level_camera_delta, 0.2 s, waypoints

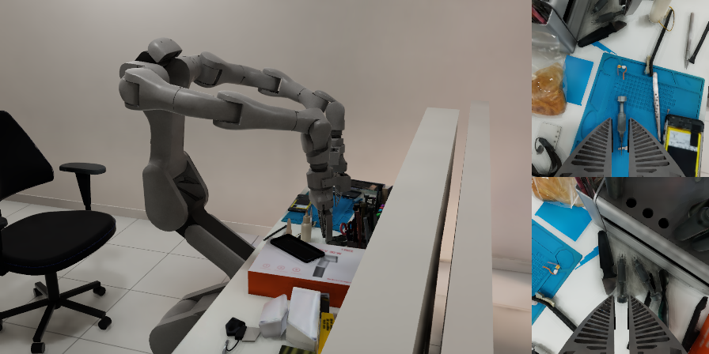R 201 825 1699, 13 99 4, 26 0 -97, 21. L 242 808 1941, -3 97 -23, -99 0 12, 26. Camera 852, 0 34 94, 100 0 0

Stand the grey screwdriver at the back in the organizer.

R499509498499500500499 L500500500500500500501
